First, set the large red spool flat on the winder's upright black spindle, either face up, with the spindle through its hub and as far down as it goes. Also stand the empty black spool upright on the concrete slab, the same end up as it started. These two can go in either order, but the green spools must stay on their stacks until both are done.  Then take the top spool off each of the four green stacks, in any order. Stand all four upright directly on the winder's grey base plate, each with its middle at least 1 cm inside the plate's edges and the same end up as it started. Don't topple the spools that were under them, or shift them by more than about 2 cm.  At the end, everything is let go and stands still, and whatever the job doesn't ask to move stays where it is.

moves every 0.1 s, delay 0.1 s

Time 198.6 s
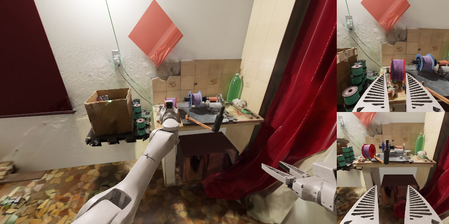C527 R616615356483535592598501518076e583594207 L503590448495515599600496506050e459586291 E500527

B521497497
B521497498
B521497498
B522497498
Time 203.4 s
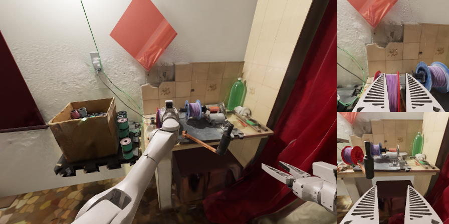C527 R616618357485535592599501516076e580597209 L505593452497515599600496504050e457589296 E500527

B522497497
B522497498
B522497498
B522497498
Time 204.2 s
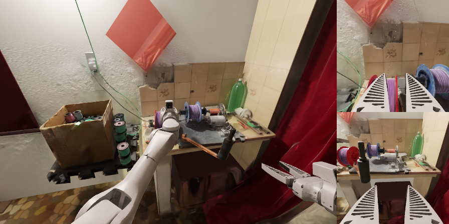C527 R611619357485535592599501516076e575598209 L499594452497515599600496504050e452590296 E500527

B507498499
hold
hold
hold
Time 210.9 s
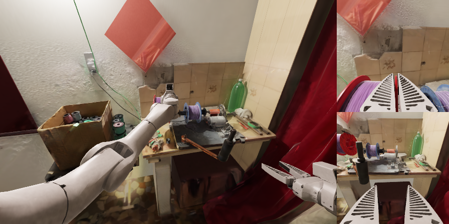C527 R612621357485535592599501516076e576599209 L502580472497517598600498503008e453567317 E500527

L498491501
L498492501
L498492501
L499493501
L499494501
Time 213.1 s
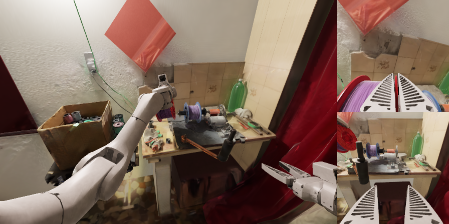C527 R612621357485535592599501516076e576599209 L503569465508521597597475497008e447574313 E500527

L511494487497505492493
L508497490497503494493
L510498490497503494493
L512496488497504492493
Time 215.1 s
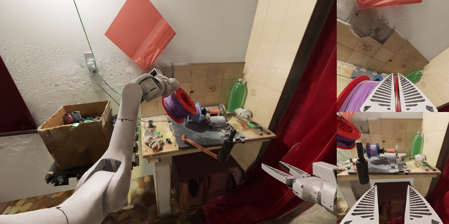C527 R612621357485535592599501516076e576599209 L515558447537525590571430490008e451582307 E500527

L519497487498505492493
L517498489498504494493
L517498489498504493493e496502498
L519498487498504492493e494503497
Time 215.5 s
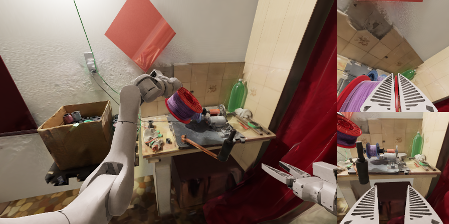C527 R612621357485535592599501516076e576599209 L520557444542524587563423490008e453584305 E500527

L516498488498504492493
L516498488498504492493
L515497490498504493493
L516497489498504492493
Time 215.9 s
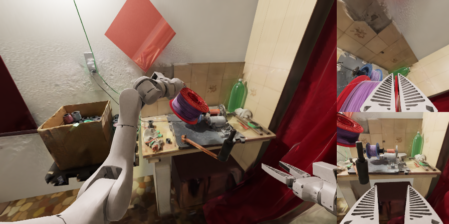C527 R612621357485535592599501516076e576599209 L524557440548522585555417491008e452585303 E500527

L517497488498504492493e497504496
L519497487498504491493e494504496
L516497488498504492493
L514498490498504493493
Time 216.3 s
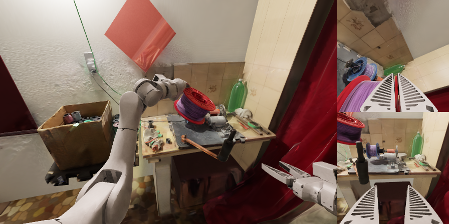C527 R612621357485535592599501516076e576599209 L530556436553519582544411492008e452587302 E500527

L516496489499504493493
L517496488499504492493
L518495486498504491493e495504495
L517495487498504491493e493503496
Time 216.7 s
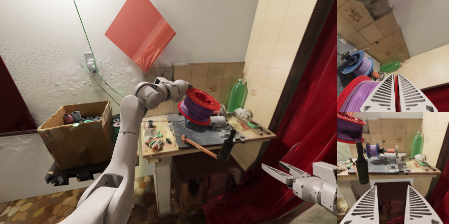C527 R612621357485535592599501516076e576599209 L534556433557516580537407493008e453589300 E500527

L513498489499503494493
L515498488499503494493
L520495486499504493493
L520495485499504493493e496503496
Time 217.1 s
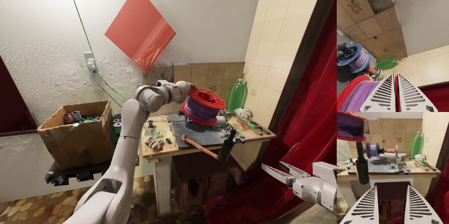C527 R612621357485535592599501516076e576599209 L537556430560514579529405495008e452590298 E500527

L519495485499504493493e493503497
L513498489499503494493
L514498489499502495493
L519496485500503495493
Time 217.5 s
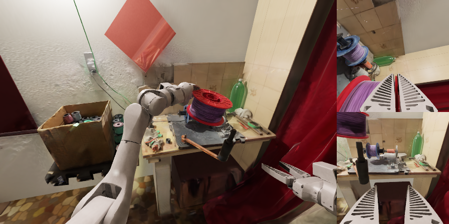C527 R612621357485535592599501516076e576599209 L542556427563511577522403496008e451592296 E500527

L519496485500503495493e498503496
L517498486499503495493e496502497
L514497488499503496493
L515497488500502496493
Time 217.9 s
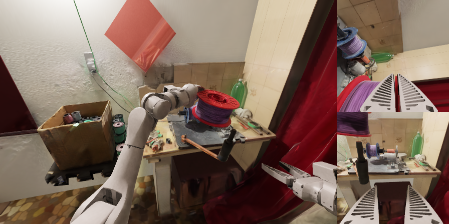C527 R612621357485535592599501516076e576599209 L547556423565509576517402497008e451593295 E500527

L518497485500503496493
L517498485500503497493e499503496
L517498486500502497493e497502497
L515497487500502497493
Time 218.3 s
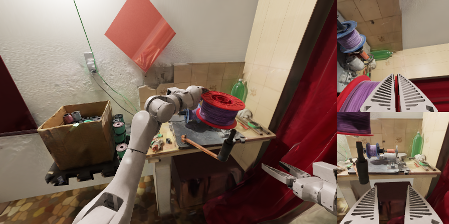C527 R612621357485535592599501516076e576599209 L552557419566508575514401498008e452594293 E500527

L514498488500502497493
L516498486500502497493
L517498485
L516498486e499501498
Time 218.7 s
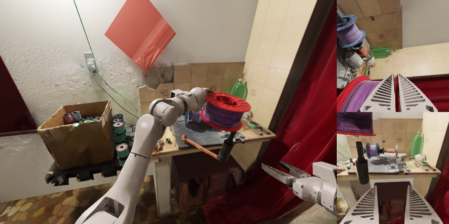C527 R612621357485535592599501516076e576599209 L556557415567507574512401498008e453595291 E500527

L515498487e497501499
L509498492
L509497492
L512498490
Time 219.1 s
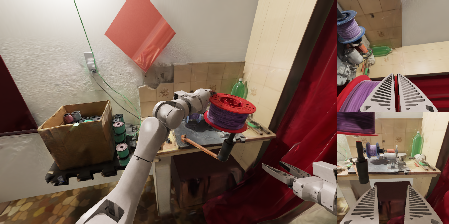C527 R612621357485535592599501516076e576599209 L559558413567507574512401498008e453596291 E500527

L513497489
L512497489
L511497490e497500500
L511497491e496499501
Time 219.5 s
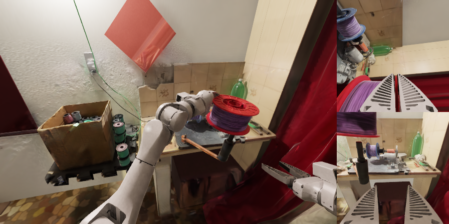C527 R612621357485535592599501516076e576599209 L562559410567507574512401499008e454596290 E500527

L509496493
L509495492
L509495492
L508496492
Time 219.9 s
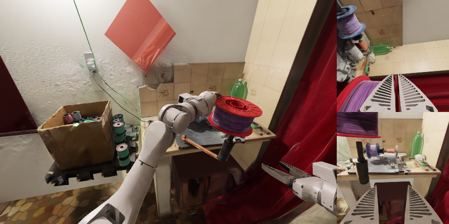C527 R612621357485535592599501516076e576599209 L564559409567507574512401499008e454596290 E500527

L509496492
L509497492
L509497492e497499501
L509497492e497499502
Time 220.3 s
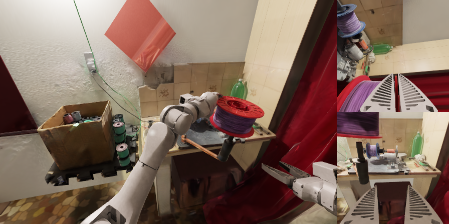C527 R612621357485535592599501516076e576599209 L565560407567507574512401499008e454596289 E500527

L508496493
L508495493
L509495492
L509496492
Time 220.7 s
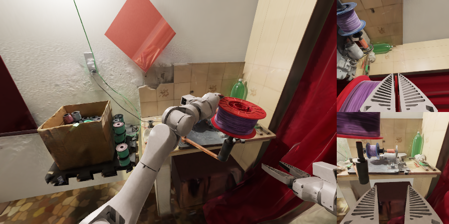C527 R612621357485535592599501516076e576599209 L566560406567507574512401499008e454596290 E500527

L508497493
L506496495
L506496495
L506496495
L506496495
L505496495
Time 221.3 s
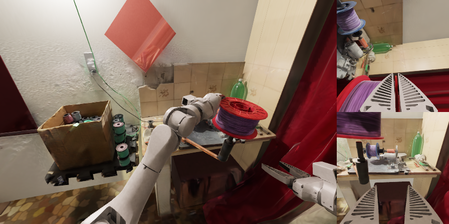C527 R612621357485535592599501516076e576599209 L568560405567506574511401498008e454596289 E500527

L504497496
L503498497
L503499498
L502499498
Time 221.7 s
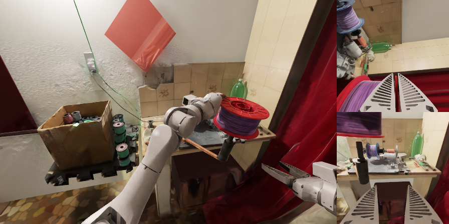C527 R612621357485535592599501516076e576599209 L568559405567506574511401498008e454597289 E500527

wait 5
L500506499
L500512499499500499493
L499515499
L498517500
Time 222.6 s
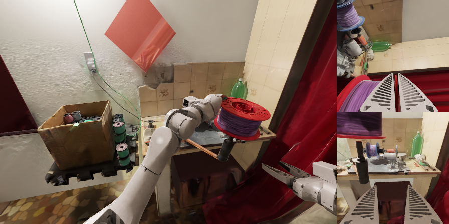C527 R612621357485535592599501516076e576599209 L569561404568505573510400498008e454597288 E500527

L498517501
L498518502
L498518501
L497517501
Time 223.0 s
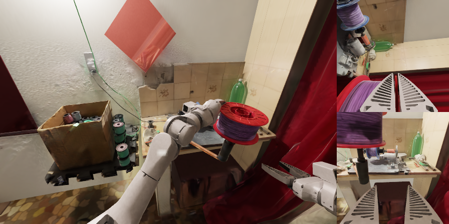C527 R612621357485535592599501516076e576599209 L568567404568505573509400499008e453599286 E500527

L497517502
L497517502
L497517502
L497517502
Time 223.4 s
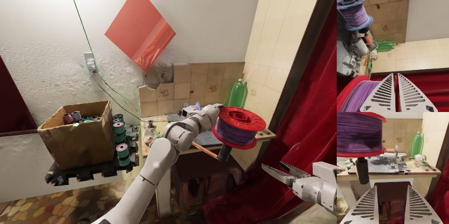C527 R612621357485535592599501516076e576599209 L568572404568505573509400499008e451600284 E500527

L497517502
L498511501
L498510501
L498511501
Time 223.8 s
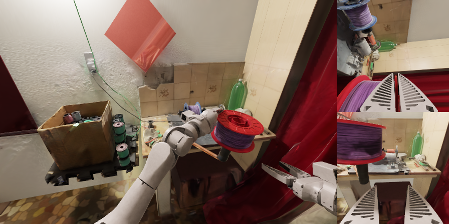C527 R612621357485535592599501516076e576599209 L567577404568505573509400499008e450600283 E500527

L498513501
L498512501
L498510501
L498510502
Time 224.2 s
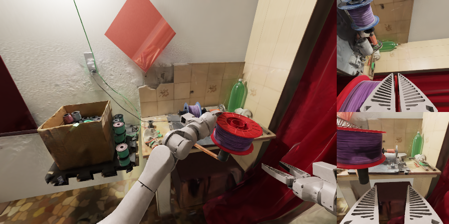C527 R612621357485535592599501516076e576599209 L567581404568505573509400499008e449601282 E500527

L498509501
L498508501
L498507501
L498507501
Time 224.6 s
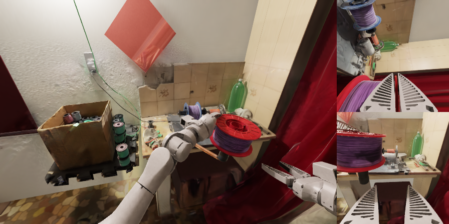C527 R612621357485535592599501516076e576599209 L567583404568505573509400499008e449601281 E500527

L498507501
L498507501
L499507501
L499507501
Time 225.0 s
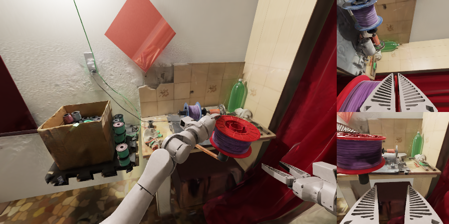C527 R612621357485535592599501516076e576599209 L566585404568505573509400499008e449601281 E500527

L498507501
L498507501
L498507501
L498507501
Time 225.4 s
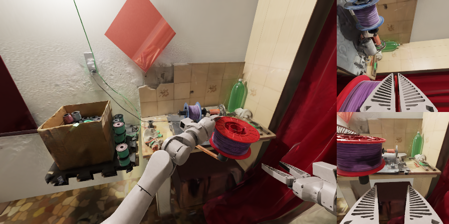C527 R612621357485535592599501516076e576599209 L566587404568505573509400499008e448601280 E500527

L498506501
L499504501
L499503501
L499502501
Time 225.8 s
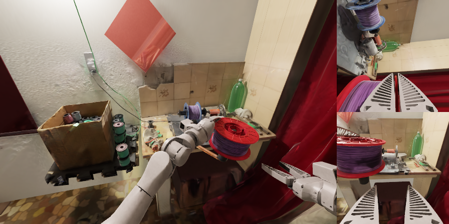C527 R612621357485535592599501516076e576599209 L566588405568505573509400499008e448601280 E500527

L499502501
L499502501
hold
hold
hold
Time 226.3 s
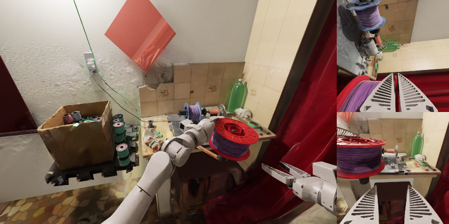C527 R612621357485535592599501516076e576599209 L566589405568506573510400499008e448601280 E500527

hold
L499505500
L499510500
L498515500
L498515500
L498514500499500500493
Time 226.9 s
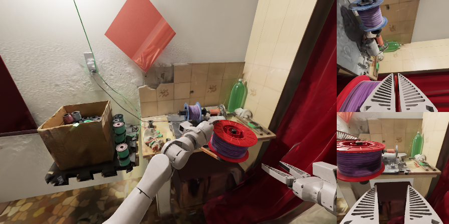C527 R612621357485535592599501516076e576599209 L565593405568505573510400498009e447602280 E500527

L499512500
L499510500
L499509500
L499509499
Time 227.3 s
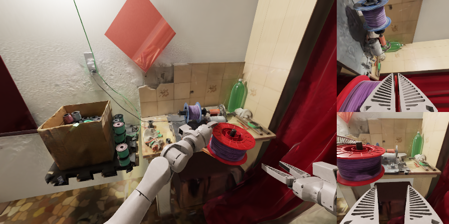C527 R612621357485535592599501516076e576599209 L565597405568506573509400499008e447602279 E500527

L499508499
L499507500
L499507500
L500506500
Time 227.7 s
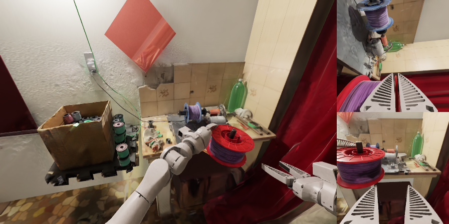C527 R612621357485535592599501516076e576599209 L564600405568506573509400499009e446602279 E500527

L500506499
L500505499
L499506500
L499505500
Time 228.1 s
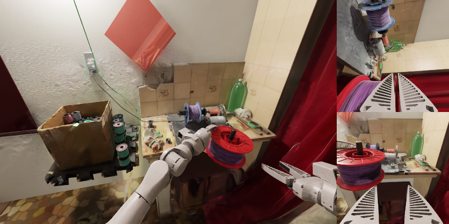C527 R612621357485535592599501516076e576599209 L564602405568506573509400499009e446602279 E500527

L499505500
L500505499
L500505499
L499505500
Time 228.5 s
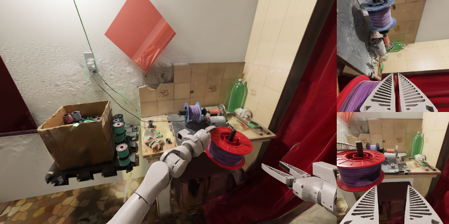C527 R612621357485535592599501516076e576599209 L564603405568506573510400499009e446602279 E500527

L499506500
L499505500
L500503500
L500503500
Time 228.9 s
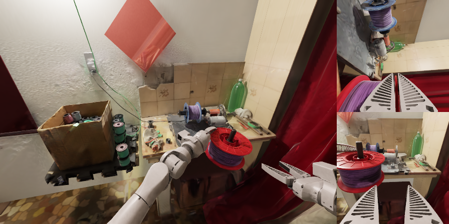C527 R612621357485535592599501516076e576599209 L564604405568505573509400499009e446602279 E500527

L500503499
L500503499
L500503500
L500503500
L500503500
L500502500
L500502500
L499502500
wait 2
L500501500499500500525
L500501500499500500525
L500500500499500500518
hold
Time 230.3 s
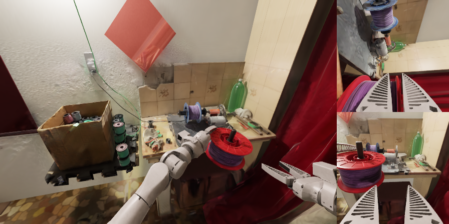C527 R612621357485535592599501516076e576599209 L564606405568507573510400500030e446602279 E500527

L500497500
L500498500
hold
L495498503
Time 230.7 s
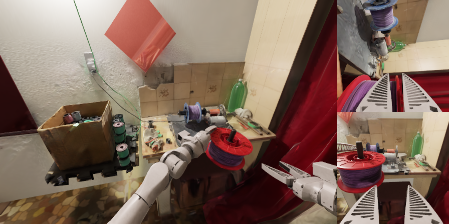C527 R612621357485535592599501516076e576599209 L564605405568507573510400500031e446602279 E500527

L490497506
L489498507
L489498507
L487498508
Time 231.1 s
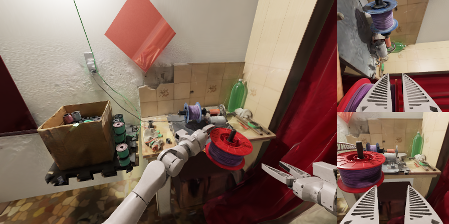C527 R612621357485535592599501516076e576599209 L561605407568506573509400500031e444602279 E500527

L486498508
L487498508
L489498507
L487499505
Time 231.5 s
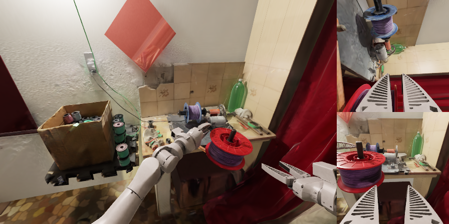C527 R612621357485535592599501516076e576599209 L556604410568506573509400500031e442601280 E500527

L485501503500499501500
L484500502
L485501501500498500500
L487502501e497502493
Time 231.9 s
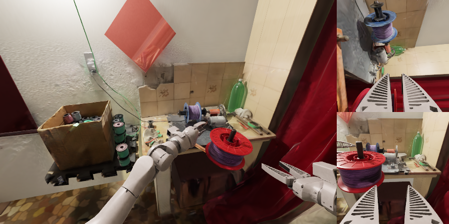C527 R612621357485535592599501516076e576599209 L551603411567506574509400500031e439601280 E500527

R500498501 L486502499
R500495502 L486502496500499501500
R500493502500501500500 L486503495499498501500
R500492503 L485503495
